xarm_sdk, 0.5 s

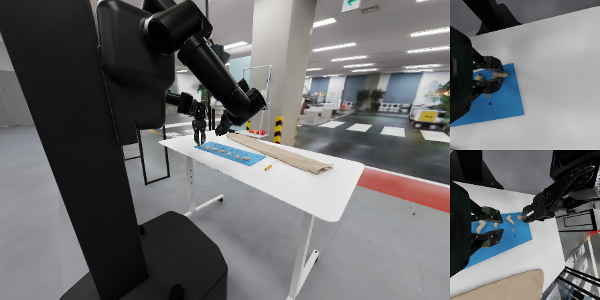R 400 44 105, -2 64 -77, 98 -13 -13, 17. L 360 187 22, 0 0 -100, 99 -17 -1, 15. Camera -281 -703 361, 66 67 -33, 71 -70 0
right.set_servo_cartesian([400.2, 43.6, 105.5, -170.1, -38.6, 76.2])
right.set_gripper_position(157)
left.set_servo_cartesian([359.8, 187.0, 22.5, -179.7, -0.2, 80.5])
left.set_gripper_position(132)

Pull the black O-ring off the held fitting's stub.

right.set_servo_cartesian([400.2, 43.7, 105.7, -170.1, -38.6, 76.1])
right.set_gripper_position(177)
left.set_servo_cartesian([359.4, 188.6, 51.3, -182.2, 2.1, 70.6])
left.set_gripper_position(0)
